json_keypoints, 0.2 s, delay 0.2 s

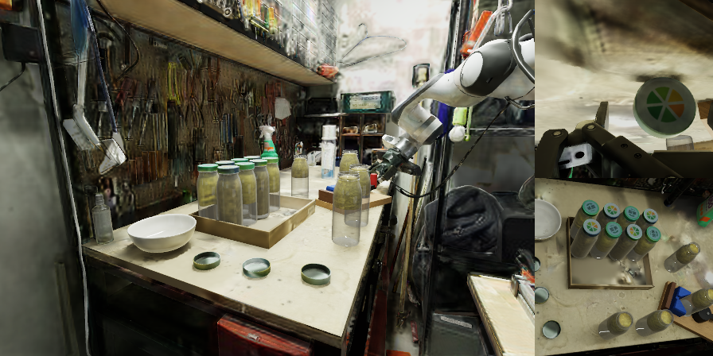R 444 -615 29, 60 36 -71, -51 86 1, 88. Camera 311 492 262, 46 -87 -19, -88 -47 -1
{"arm": {"points": [371.7, -657.8, 115.1, 470.9, -661.0, 28.9, 416.4, -568.2, 29.9]}}

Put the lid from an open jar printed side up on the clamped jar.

{"arm": {"points": [366.3, -663.4, 107.6, 466.5, -666.3, 22.5, 411.9, -573.7, 23.0]}}
